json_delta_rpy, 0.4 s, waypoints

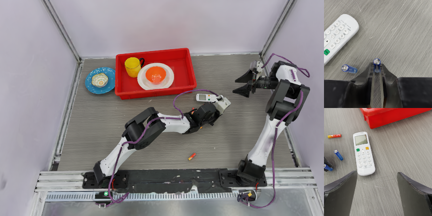R 426 -330 118, 31 92 -24, 95 -32 -1, 65. L 317 -233 33, 56 -71 -42, -81 -58 -8, 10. Camera -176 18 947, 50 3 -86, -1 -100 -4

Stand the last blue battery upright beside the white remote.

{"right": {"position": {"x": 0.0, "y": 0.2, "z": 0.1}, "rotation": {"roll": 0.1, "pitch": 0.0, "yaw": -0.1}, "grip": 0.75}, "left": {"position": {"x": 4.3, "y": -24.4, "z": 8.5}, "rotation": {"roll": -9.4, "pitch": -1.6, "yaw": -0.1}, "grip": 0.00}}
